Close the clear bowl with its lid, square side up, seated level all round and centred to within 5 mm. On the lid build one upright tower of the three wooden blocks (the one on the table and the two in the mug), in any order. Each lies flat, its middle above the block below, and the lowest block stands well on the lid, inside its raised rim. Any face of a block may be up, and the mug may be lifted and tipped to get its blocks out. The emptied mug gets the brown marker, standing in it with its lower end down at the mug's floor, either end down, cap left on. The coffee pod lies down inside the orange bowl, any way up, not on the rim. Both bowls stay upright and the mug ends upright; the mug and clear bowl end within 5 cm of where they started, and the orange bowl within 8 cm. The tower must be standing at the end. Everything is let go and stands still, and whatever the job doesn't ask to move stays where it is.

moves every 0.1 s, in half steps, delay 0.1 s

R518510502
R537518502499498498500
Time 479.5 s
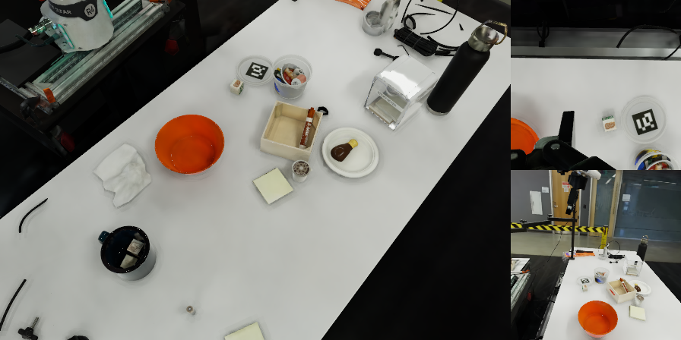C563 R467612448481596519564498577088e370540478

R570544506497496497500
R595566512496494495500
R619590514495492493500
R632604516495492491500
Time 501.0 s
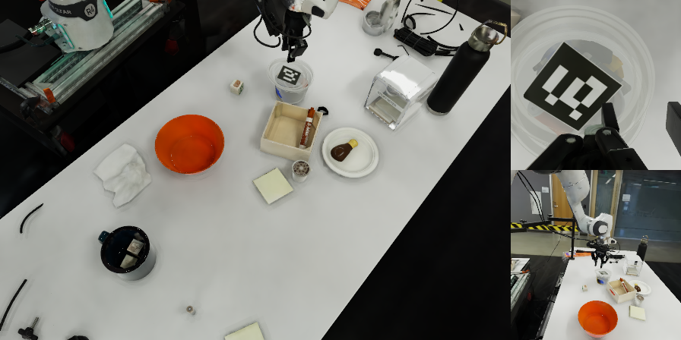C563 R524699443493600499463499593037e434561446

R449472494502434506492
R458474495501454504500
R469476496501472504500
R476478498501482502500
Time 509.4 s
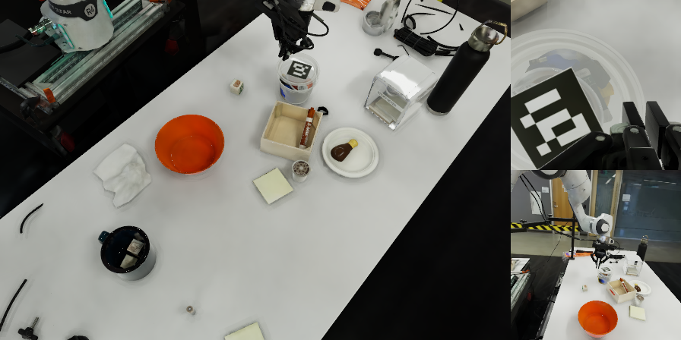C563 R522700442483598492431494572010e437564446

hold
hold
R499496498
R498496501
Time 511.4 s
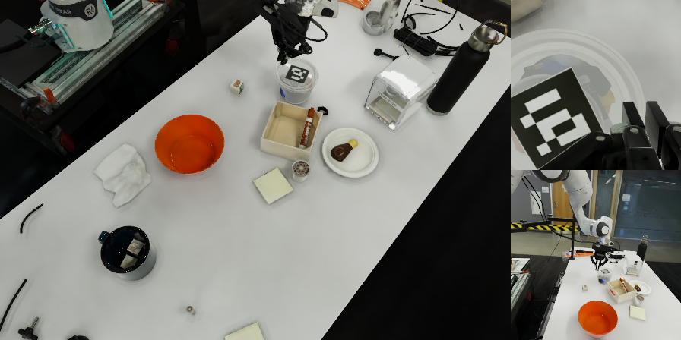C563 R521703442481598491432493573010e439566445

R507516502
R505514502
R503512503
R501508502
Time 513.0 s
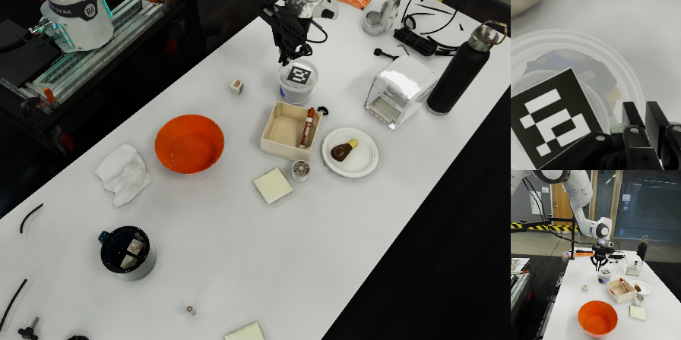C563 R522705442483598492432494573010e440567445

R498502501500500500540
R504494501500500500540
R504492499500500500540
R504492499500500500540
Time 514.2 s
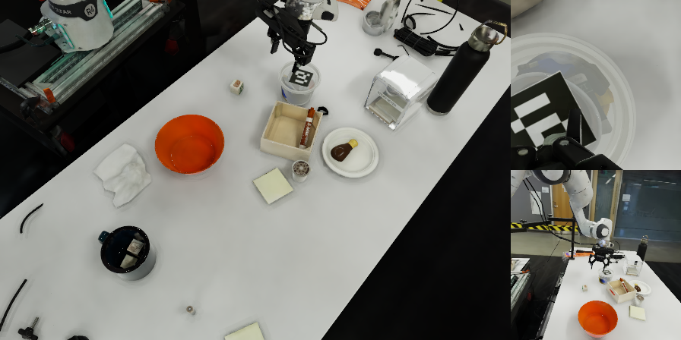C563 R522706442482598492432494573080e440568445

R497496503
R497498503
R496500501
R496506501504500492500
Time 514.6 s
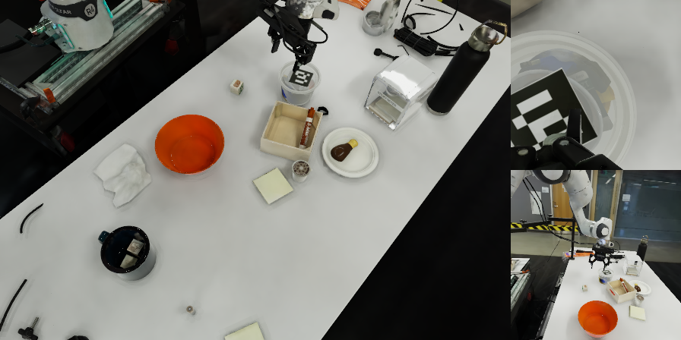C563 R523705442483598491432494573080e440567445

R496510501507500485500
R494516502513500476500
R489516498514500472500
R486516496513498476500
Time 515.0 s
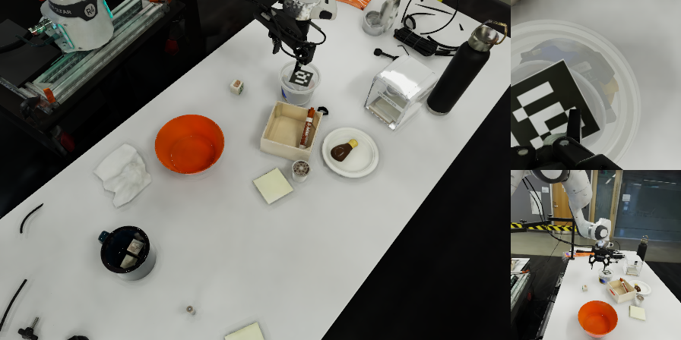C563 R524707443491599494432498573080e439567444

R484514497509498484500
R487514500507496491500
R492514501504494494500
R492512501503494497500
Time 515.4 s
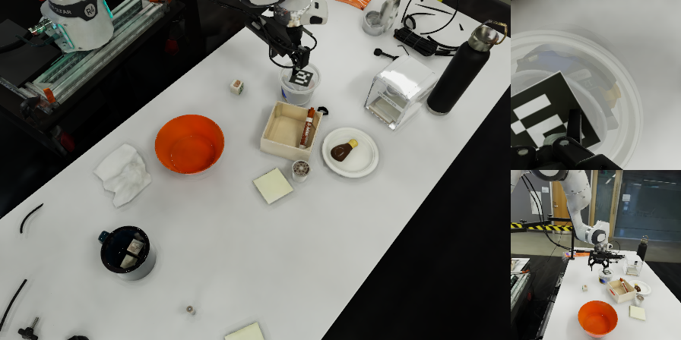C563 R524709442499600498433501574080e437566442

R492512501504494499500
R492512501504494499500
R492512501
R492512501
R492510501
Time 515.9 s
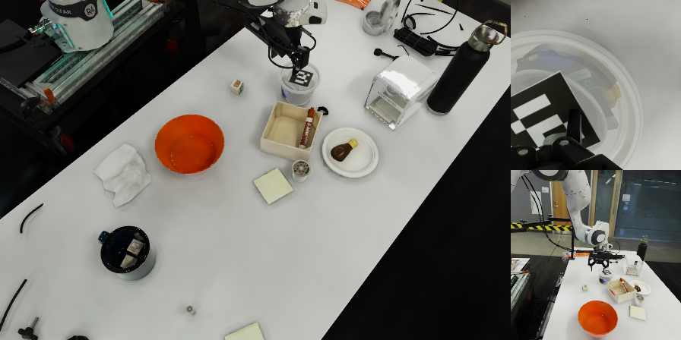C563 R524709442500600498433501574080e437566442

R492510501
R492510501
R492510503
R492510503
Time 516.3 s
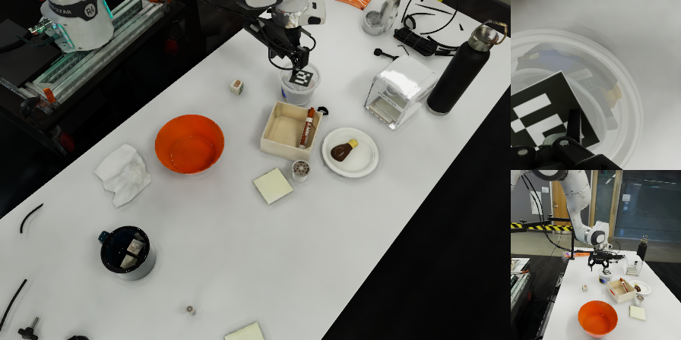C563 R523710442501600499431501572080e436565441

R492510503
R492510503
R492510503
R492510503
R492510503
R494510502
R492488503
R492466503
R494436489
R497408473
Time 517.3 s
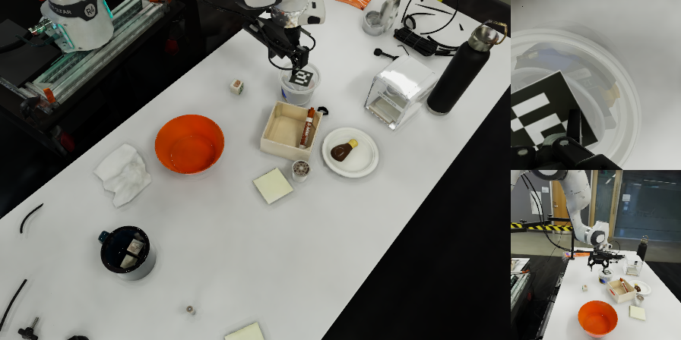C563 R523709442502600500430501572080e435565441

R506406420499496503500
R510416376497494503500
R516444340499490503500
R524470325501488504500
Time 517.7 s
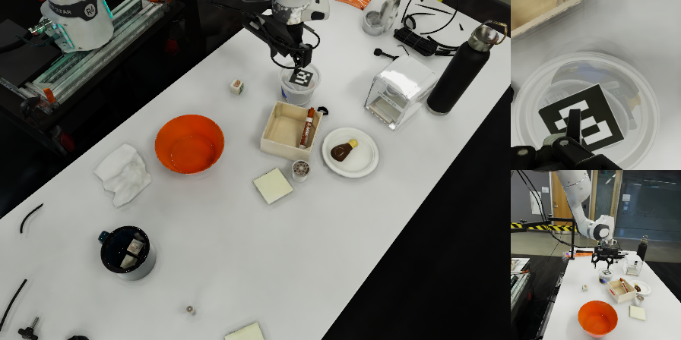C563 R523698431502600499428502569080e430561439

R531492320503484503494
R540508321503482503494
R545524326503482503494
R549532324503482503500
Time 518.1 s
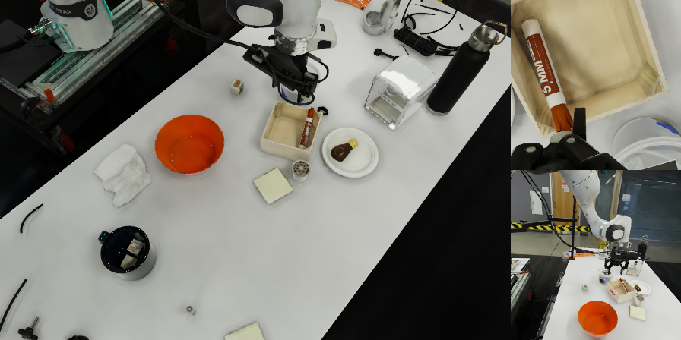C563 R524696403501600498422502563074e428565430

R550542326503484503500
R550548326503484503500
R548556346503488501500
R546560363501490502500
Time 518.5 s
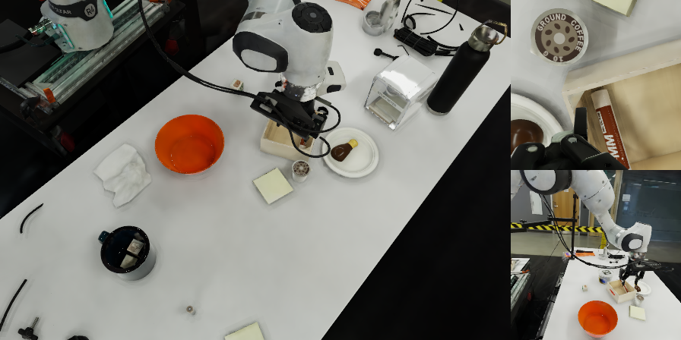C563 R527702378501600499417501555073e431577420

R539556406501494502500
R535548437
R530528464
R526508478
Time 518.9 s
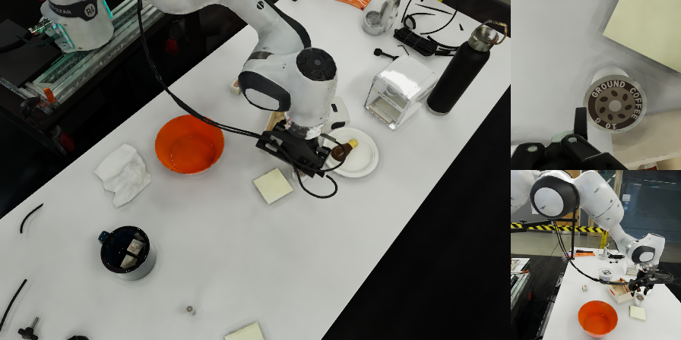C563 R529711365502600501415501553073e434590414

R523494486
R519488489
R516486490
R514490491
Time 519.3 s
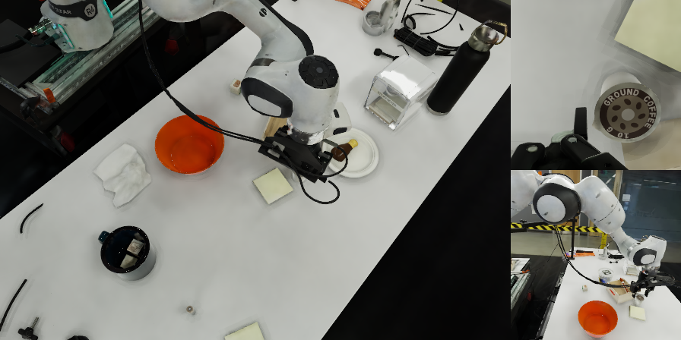C563 R531712364502600501415501552073e436593413

R512492492
R509496490
R506498492
R502500493
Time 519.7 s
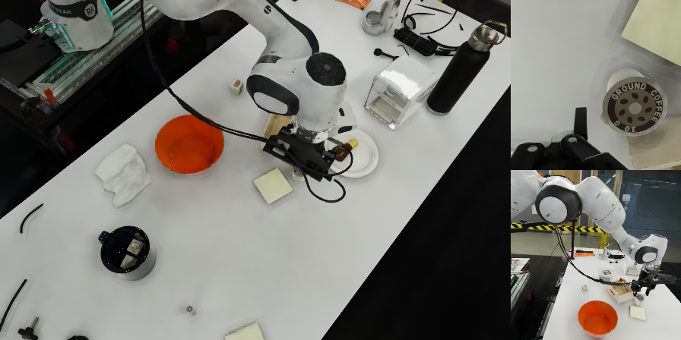C563 R532711363500600500415500552073e437594414

hold
hold
hold
hold
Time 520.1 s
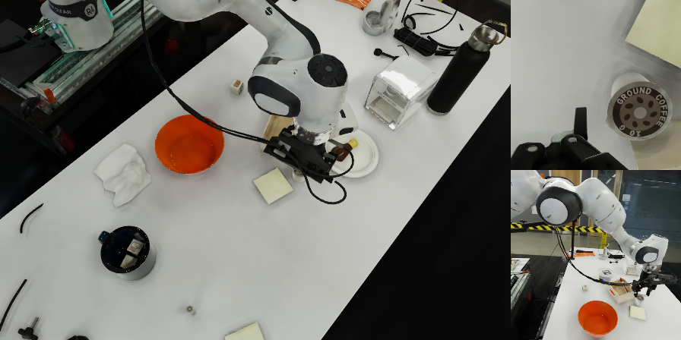C563 R532711362500600500415500552073e437594414

R499498503
R499498503
R499498503
R499498503
R499498503
R499498503
R498512507500510500500
R497524510500520500500
R499540509500518500500
R500552506500512500500
R503550503499508498500
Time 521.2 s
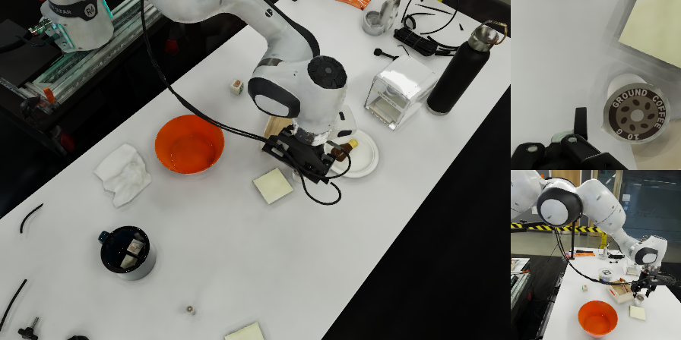C563 R532714363499600500418499557073e438595414

R506544498499506496500
R509528495499506496500
R513516494498504494500
R514508493498504494500
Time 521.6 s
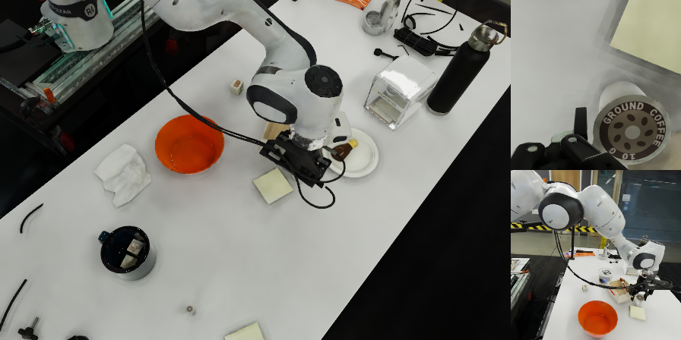C563 R530719364498600501418498558073e439598413

R514504493498504494500
R513506494499504496460
R511506494499504496460
R509506495499504496460
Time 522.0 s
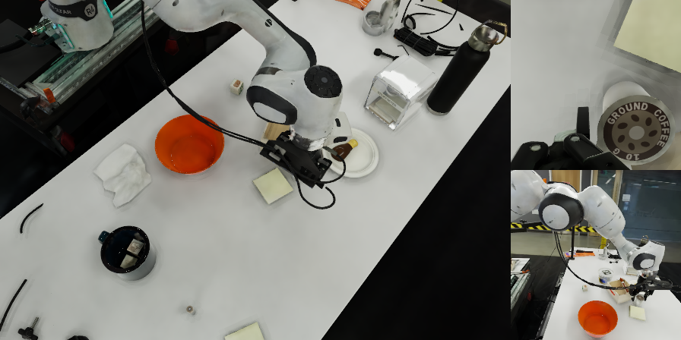C563 R531720364499600500419499558065e439598413

R508506497499502498460
R504504499499502498460
R503504501500500500460
R501504502500500500460
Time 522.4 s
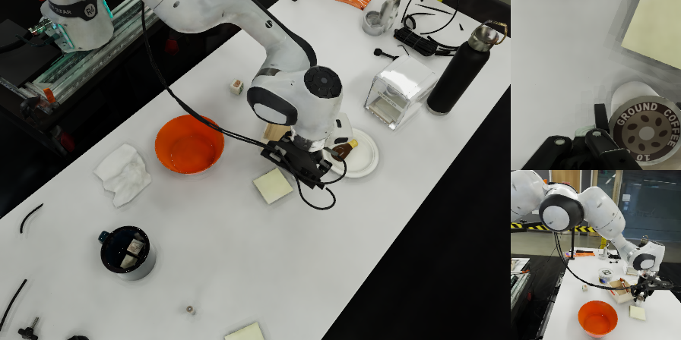C563 R532720363500600500419500559049e439599413

R501504502
R499504503
R499504503
R499504503
R499504503
R499504503
R499504503
R499504503
R499504503
R499504503
R499504503
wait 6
R499484503
R499464503
R485430505500508500490
R470396506500512500490
R427368515501524502490
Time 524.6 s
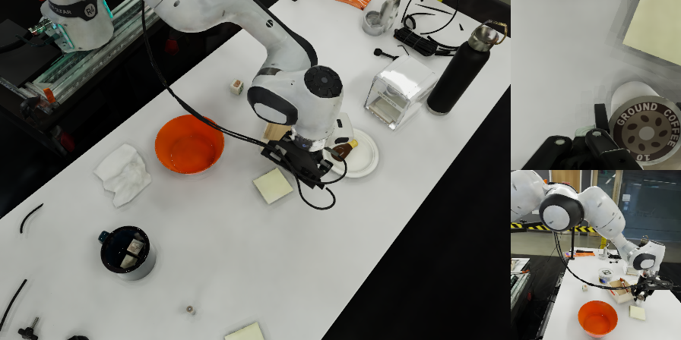C563 R533718363501600500421501561049e438597414

R385352523501532502490
R340362532499540504490
R311378542499546504490
R292402553499550504490
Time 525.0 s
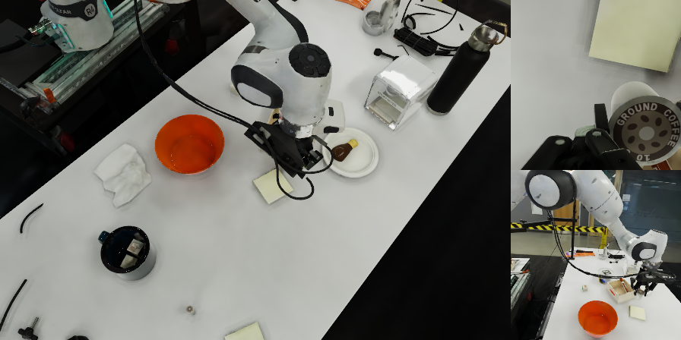C563 R523704363502600500432501573049e431582416

R284420560499552504490
R281438563498552505490
R281448563497552503490
R287464563497548503490
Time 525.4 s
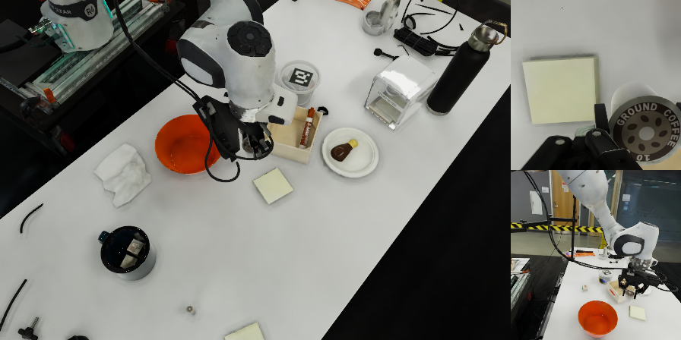C563 R498696367502600502454499589049e418563422

R293476561497544503490
R319492557495536504490
R346504551495528504490
R392510544497518503490
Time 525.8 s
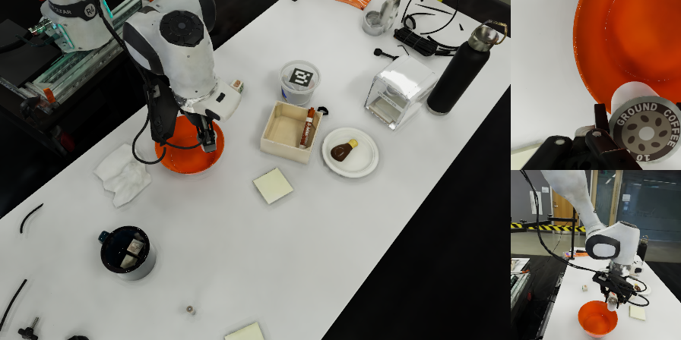C563 R472697372501600501475499597049e408553430

R430512537497510503490
R459502527
R473492520
R480486515
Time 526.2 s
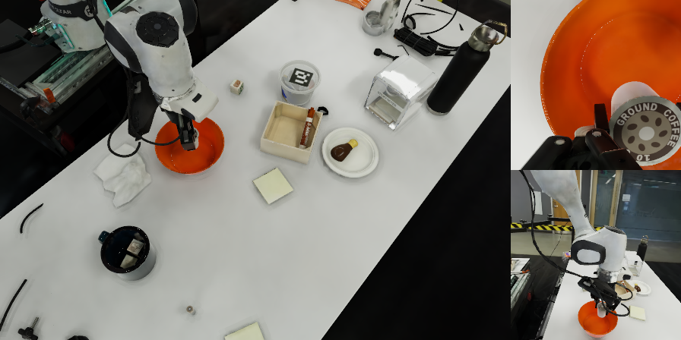C563 R463701375501600501481499598049e406551431

R481484513
R482484510
R486486507
R491490505
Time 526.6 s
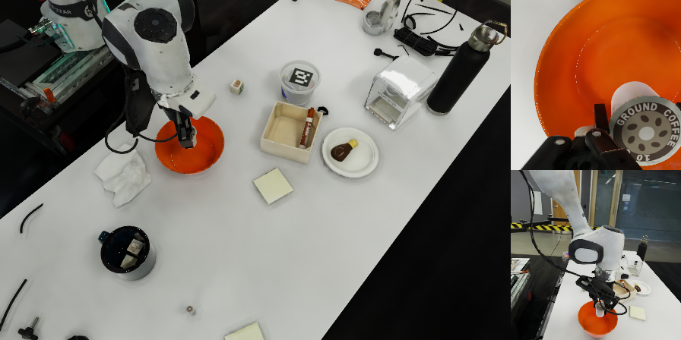C563 R462700377500600500481500598049e405550433

R494494502
hold
hold
R504504499
